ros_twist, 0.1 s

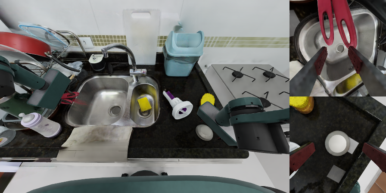R 370 -304 72, 16 -31 -94, -88 -48 0, 86. L 533 380 109, 34 2 -94, 91 -27 32, 37. Base. Head 0 52. Camera 212 -1 512, 62 -1 -78, -2 -100 0

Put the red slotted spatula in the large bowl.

right_twist: {linear: {x: 0.000, y: 0.000, z: 0.000}, angular: {x: 0.00, y: 0.00, z: 0.00}}
right_gripper: {position: 0.086}
left_twist: {linear: {x: -0.039, y: 0.108, z: 0.008}, angular: {x: 0.29, y: 0.15, z: 0.21}}
left_gripper: {position: 0.037}
cmd_vel: {linear: {x: 0.000, y: 0.000}, angular: {z: 0.00}}
head: {pan: 0.00, tilt: 0.00}
